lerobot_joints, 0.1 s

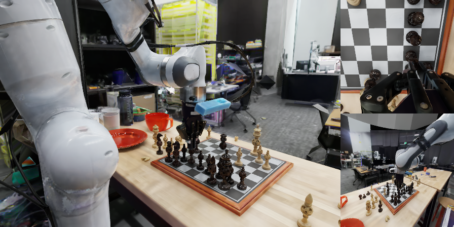R joints -7 -14 19 -148 7 136 -83, 419 88 93, 1 0 -100, -100 0 -1, 9. Camera -104 -389 395, 64 72 -25, 75 -67 -1
{"j1.pos": -6.5, "j2.pos": -13.9, "j3.pos": 18.5, "j4.pos": -148.2, "j5.pos": 6.9, "j6.pos": 135.8, "j7.pos": -83.0, "grip.pos": 11}

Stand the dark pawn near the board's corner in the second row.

{"j1.pos": -6.6, "j2.pos": -14.0, "j3.pos": 18.7, "j4.pos": -148.3, "j5.pos": 6.9, "j6.pos": 135.3, "j7.pos": -82.9, "grip.pos": 1}
